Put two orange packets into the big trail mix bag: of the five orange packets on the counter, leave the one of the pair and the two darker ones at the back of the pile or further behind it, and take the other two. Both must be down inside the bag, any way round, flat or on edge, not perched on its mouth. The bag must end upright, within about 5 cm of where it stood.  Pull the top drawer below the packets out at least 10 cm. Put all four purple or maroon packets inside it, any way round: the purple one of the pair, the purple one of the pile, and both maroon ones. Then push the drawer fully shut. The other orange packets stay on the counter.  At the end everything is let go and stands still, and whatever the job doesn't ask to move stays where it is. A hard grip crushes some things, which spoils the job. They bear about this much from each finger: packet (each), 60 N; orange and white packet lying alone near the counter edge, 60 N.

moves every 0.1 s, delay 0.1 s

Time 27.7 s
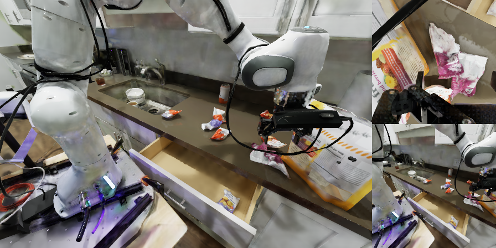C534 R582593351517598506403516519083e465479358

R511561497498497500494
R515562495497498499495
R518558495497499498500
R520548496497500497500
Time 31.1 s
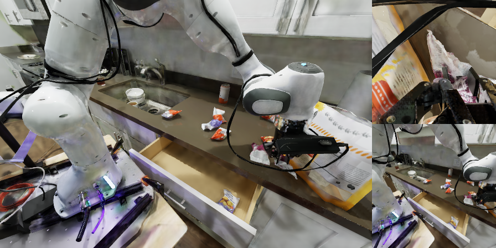C534 R586605345520598504403519516030e470483357

R392476496505519508470
R384490496505521508490
R384497496505522507490
R386499497505523506490
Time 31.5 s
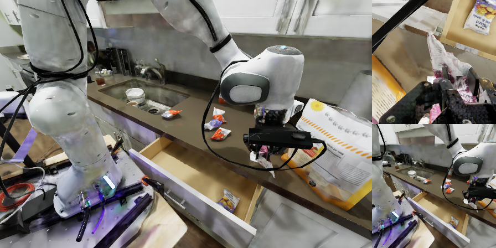C534 R556601341512599503408511537029e452470350

R395510500506524505490
R404520504506525505490
R431533508506523504490
R456543510504520504490
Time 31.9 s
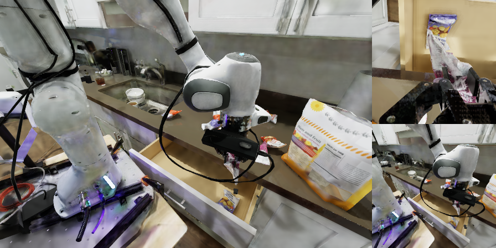C534 R534606340508600504417504555029e444466345

R478550510503518503490
R491556507500515503490
R497567503498509503490
R500574498497505502490
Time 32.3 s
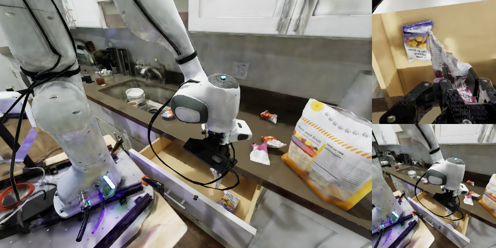C534 R528620344507599508427499568029e451469350

R503577495497502502490
R504577493
R506567494
R507557495
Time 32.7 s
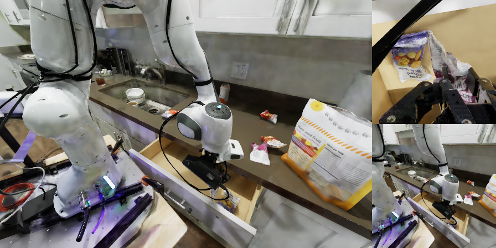C534 R526642344505600506428499570029e468481356

R508543497
R508532497
R508518498
R507508498499500498473
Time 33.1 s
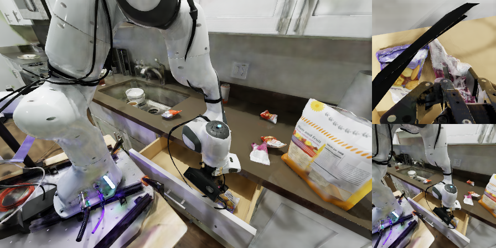C534 R527652344504600507428499570022e478489355

R504507497499500499473e509509498
R504506495499500499482
R503504493499500499489
R503502494
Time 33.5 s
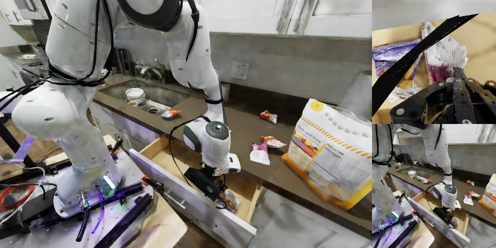C534 R527653344505600507428498570000e479490355

R502501495
R502501495
R501500496
R501500496
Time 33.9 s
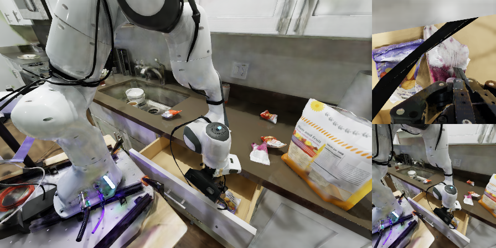C534 R528654343505600507428499570000e479490354

R501500497
hold
hold
hold
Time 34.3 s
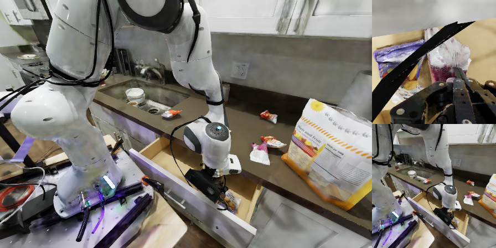C534 R528654343506600506428500570000e478489355

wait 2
R499486499
R498472498
R498449498500500500514
R494428502501500501507
R489413509502501502515
R483407514504502502506
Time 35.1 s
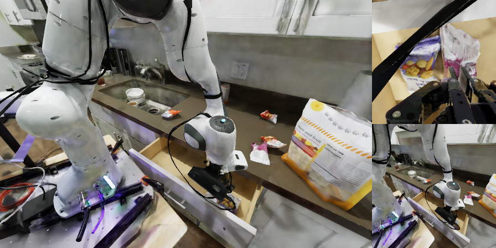C534 R533641338508600502427504568009e470482356

R478412518505500503520
R475420519505498504512
R479424521505495504531
R485426522505492504521
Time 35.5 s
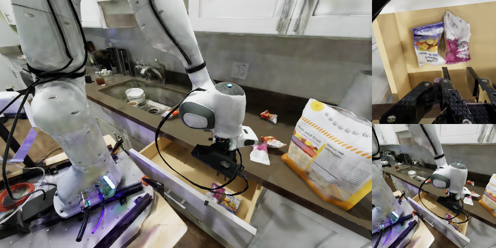C534 R534616340508600502424505564029e451470351

R507436530505490504530
R528445535504488504521
R549460539502487504521
R563474539499486504512
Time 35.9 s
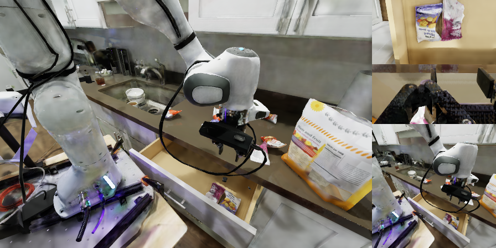C534 R543598348508599508417503555060e443466346

R571486539498485505519
R575494539497485505511
R571499534497486506516
R565500528497488506508
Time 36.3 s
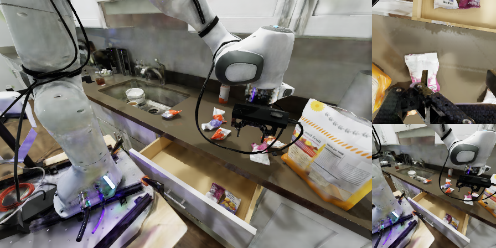C534 R564591361508599509409503542079e453471354

R549500519498491505509
R536499513499494505500
R519499507499496505500
R507499504500498504500
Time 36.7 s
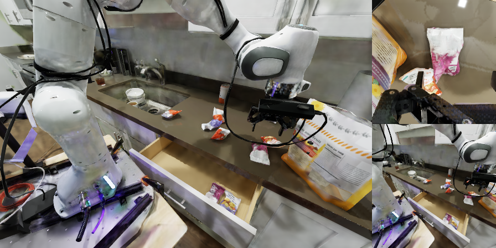C534 R578591365506600507406503534088e463478361

R499498502500499504500
R495498502500500504500
R493498502501501504500
R492498502501501504500
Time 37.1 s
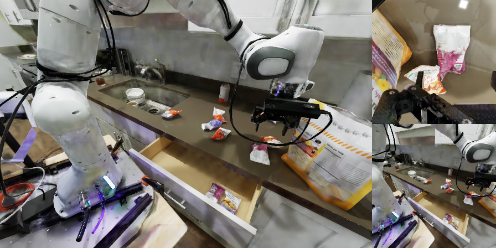C534 R580591366505600507406503533088e466480362

R494498501500501503500
R496498501
R497499501
hold
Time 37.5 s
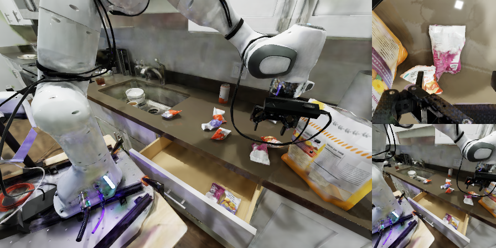C534 R578591366503600508406500533088e466480362

hold
hold
hold
hold
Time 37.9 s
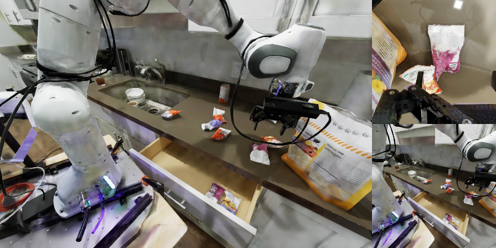C534 R578591366502600508406500534088e466480362

hold
R500516500500501500500
R501532502500503500500
R503549502500505500500
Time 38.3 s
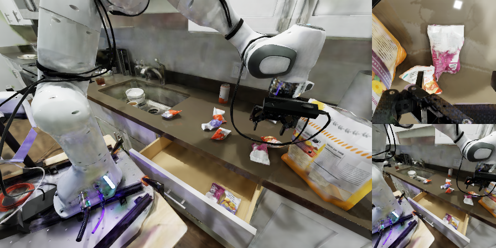C534 R578593366501600507406499534088e467481362

R506560503500506499500
R508560502500505498500
R509555502500503497500
R509545501500502497500
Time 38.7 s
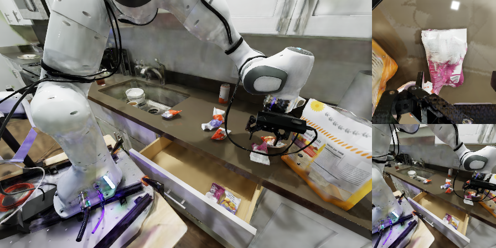C534 R577611368500600506408498539088e472487365

R509537501501501497500
R509523500501500497500
R510512500501500497500
R511505499501499496460
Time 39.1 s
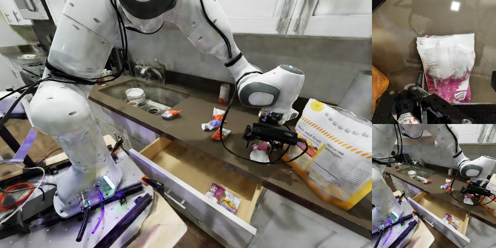C534 R577618368499600506408497540088e475490367

R511501500502499496460
R510502500502499496460
R509502500502499497460
R506501500501499498460
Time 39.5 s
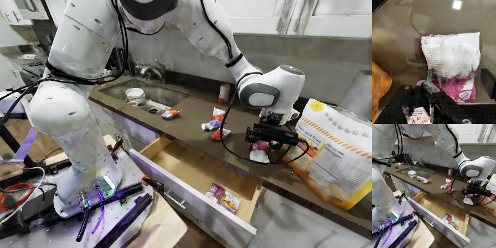C534 R579617368502600507408499540053e475491367

R503499500500499499460
R502500500500499499460
R502500500500499499460
R502500500500499499460
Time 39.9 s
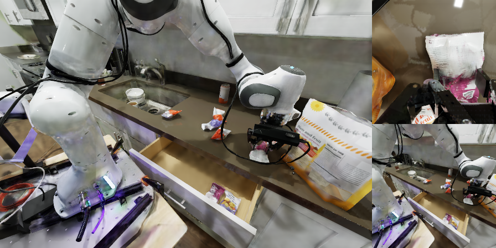C534 R579617368502600507408499540051e475491367

hold
R495499502
R488497504
R486484504
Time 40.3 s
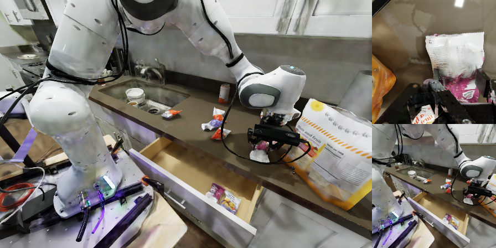C534 R579617368503600507408500540050e475490367

R484470504
R474451501500501501490
R463436495
R436446485500505504490
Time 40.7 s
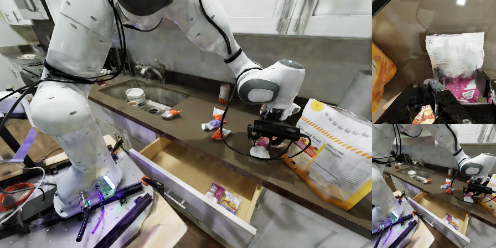C534 R579609369505600507408502538050e470486365

R413463478501508506490
R395483474501510507490
R388495472501510507490
R388499474501510505490
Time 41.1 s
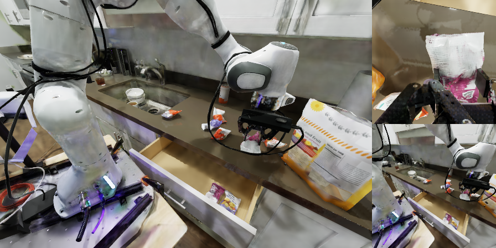C534 R559601362501600507411498545050e457474358

R389499476502510504490
R390500479503510503490
R391500481504510503490
R406515488504510503490
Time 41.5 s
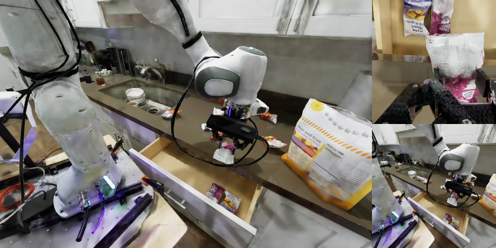C534 R532604353497600505415495553050e443466347

R422530494504511503490
R449542500503509502490
R470549503502508502490
R486552504500506502490
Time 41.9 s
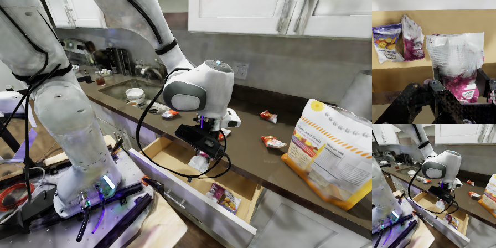C534 R514613352496599511421490560050e438464342

R494555502498503502490
R497562499497500502490
R499567498496499502490
R501572495496499502490
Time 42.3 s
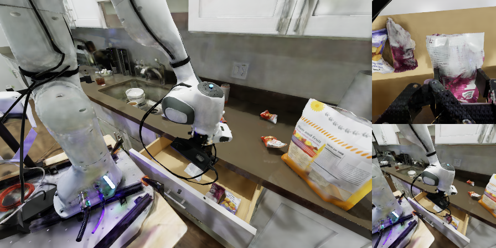C534 R512628354496599512423489563050e450470354

R502575494497499502490
R502568494
R503559495
R505545496
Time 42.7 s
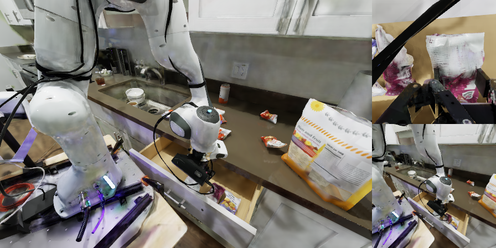C534 R511647353494599510423489563050e467482363

R506534498
R506520499
R505510499
R503503499
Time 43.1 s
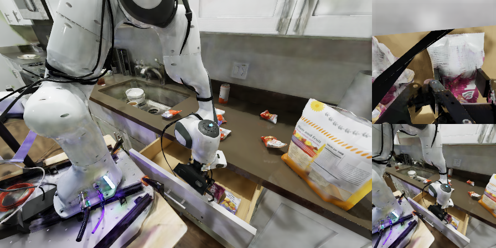C534 R512656353493599510423488563050e475489365

R502499499
R501498499
R501498498
R501498499
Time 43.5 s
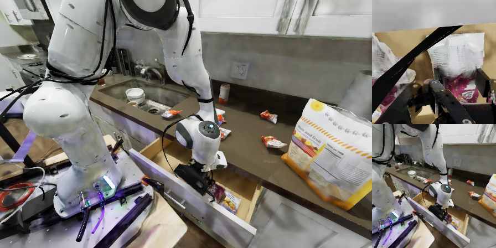C534 R512656352493599509423489563050e476490365

hold
hold
hold
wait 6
R500498500500500500518
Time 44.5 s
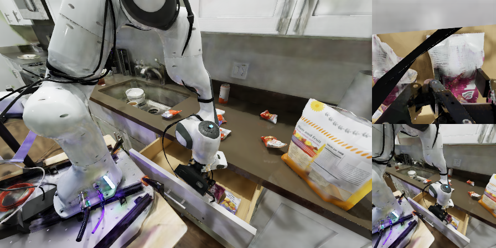C534 R513656352494599509423489563050e476490365

R499498500500500500518
R499499500500500500518
R498499500500500500512
R499486498
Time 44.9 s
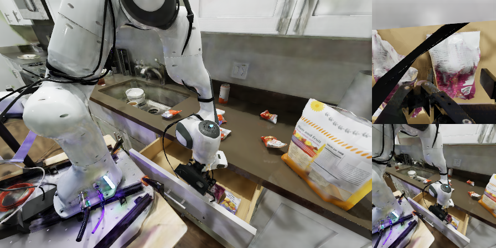C534 R513656352494599509423489563068e475489364

R499473497
R499451496
R497433498
R493423503
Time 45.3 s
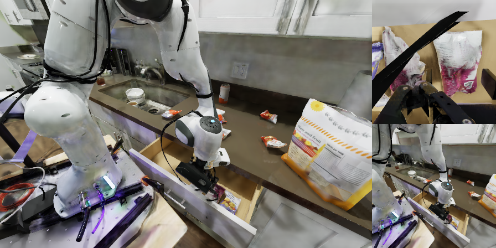C534 R516647349496600507421492561068e468483362

R488420507502502502500
R485426509503503503500
R483434510503504503500
R484442510502507502500
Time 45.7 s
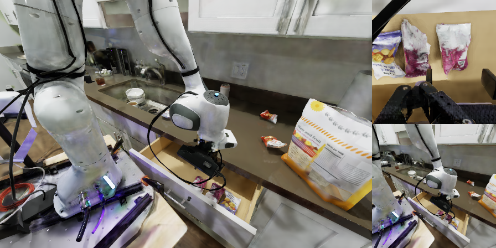C534 R517625350497600507421493561068e450470354

R486447509500509501500
R489446514499512499500
R493443519498515498500
R499446539498518497500
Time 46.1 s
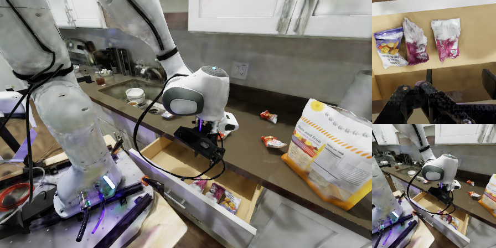C534 R517608355501600506428497569068e434463340

R504451556497520496500
R508465571495521496508
R512477577493521496508
R516486578492521496511
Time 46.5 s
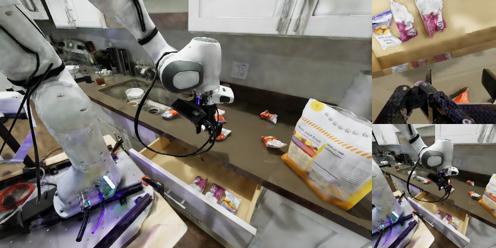C534 R520595377509599505442501582076e427462337

R520492579492520496500
R523496579491520496508
R525498579491520496500
R525500571491519497506
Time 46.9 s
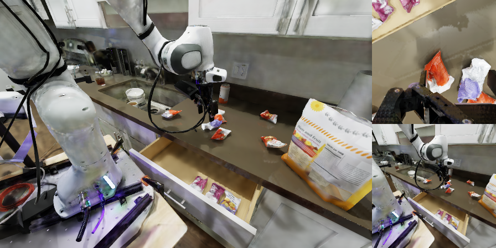C534 R524590400516599502456505589085e429463345

R524502564492518497500
R521505546492514498500
R518507532493511498500
R513508515493508499500
